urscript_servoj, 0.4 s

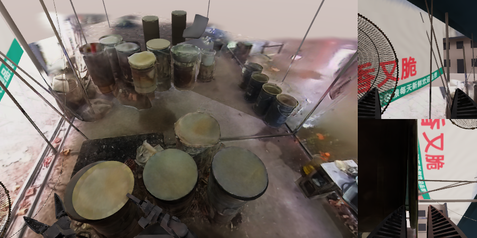R joints -65 -17 -38 -100 -91 19 -13, 366 233 4, 52 86 1, 0 -1 100, 35. L joints 133 -3 -22 -161 -15 -17 41, 222 555 303, 64 75 15, 76 -65 -2, 119. Camera -53 -67 1160, 70 -3 -71, -2 -100 2
servoj([-1.1410, -0.2880, -0.6563, -1.7540, -1.5856, 0.3322, -0.2232]) # right
rq_move(180) # right
servoj([2.3184, -0.0563, -0.3760, -2.8061, -0.2598, -0.2931, 0.7200]) # left
rq_move(2) # left

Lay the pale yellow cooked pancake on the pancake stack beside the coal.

servoj([-1.1130, -0.2587, -0.6683, -1.7297, -1.5942, 0.3275, -0.2009]) # right
rq_move(202) # right
rq_move(3) # left
